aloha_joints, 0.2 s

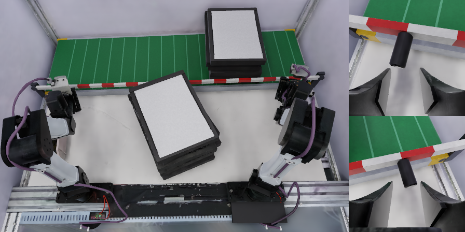R joints -26 97 33 43 -6 -10, 393 -481 78, 88 -31 -36, -28 -95 12, 44. L joints 15 92 25 41 -5 8, 368 425 53, 84 32 -44, 28 -95 -15, 44. Camera -177 -51 953, 46 3 -89, 0 -100 -4
[0.264, 1.613, 0.444, 0.724, -0.093, 0.131, 0.54, -0.455, 1.691, 0.579, 0.744, -0.101, -0.177, 0.54]

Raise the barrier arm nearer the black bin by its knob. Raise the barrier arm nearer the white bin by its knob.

[0.250, 1.603, 0.474, 0.779, -0.130, 0.106, 0.53, -0.447, 1.708, 0.605, 0.776, -0.079, -0.171, 0.53]
